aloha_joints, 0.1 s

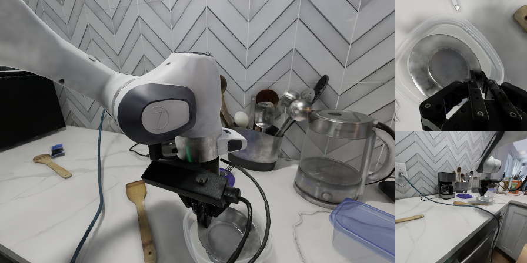R joints -10 10 -16 -117 3 129 -32, 531 -251 44, 2 -2 -100, -7 100 -2, 12. Camera 247 -427 382, 78 51 -36, 53 -84 -3
[-0.173, 0.171, -0.275, -2.049, 0.060, 2.257, -0.560, 0.14]

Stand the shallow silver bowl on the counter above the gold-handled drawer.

[-0.114, 0.062, -0.270, -2.083, -0.174, 2.227, -0.344, 0.00]
